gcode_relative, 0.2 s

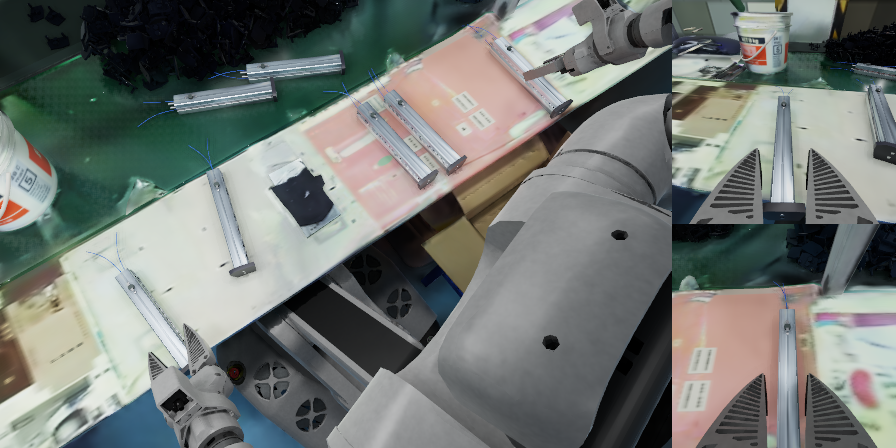R 5 -719 60, 47 -15 -87, -30 -95 0, 53. L 190 235 58, 82 -11 -56, -13 -99 0, 63. Base. Camera -76 102 834, 23 -28 -93, -76 -65 0

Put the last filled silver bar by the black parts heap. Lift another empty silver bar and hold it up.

T1 G91 G1 X13.1 Y-4.1 Z-20.9 A0.2 B0.3 C-0.1 S53.6
T2 G91 G1 X16.7 Y-2.0 Z-18.2 A-0.2 B-0.1 C-0.1 S64.1
